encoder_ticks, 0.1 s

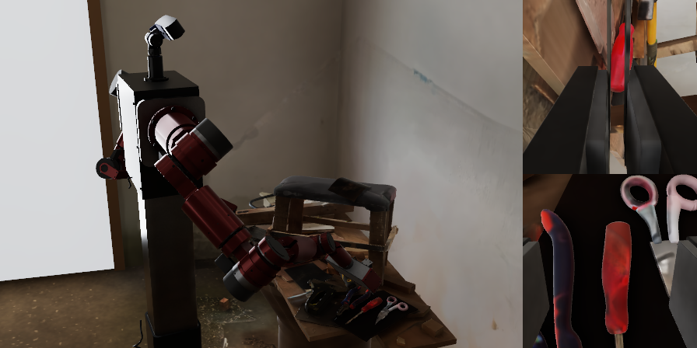R joints 128 -50 18 80 24 -29 -134, 506 -415 110, 64 23 -74, 29 -96 -5, 45. L joints -59 -87 132 -94 -13 -3 -59, 321 132 72, 68 -67 -31, 22 -22 95, 5. Camera -342 -1652 997, 36 87 -34, 93 -38 0
3502,1480,2258,2956,2322,1713,523,45,1374,1057,3553,980,1906,2016,1382,5

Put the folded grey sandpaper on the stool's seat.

3505,1482,2257,2958,2324,1712,521,46,1372,1067,3557,975,1903,2017,1379,0
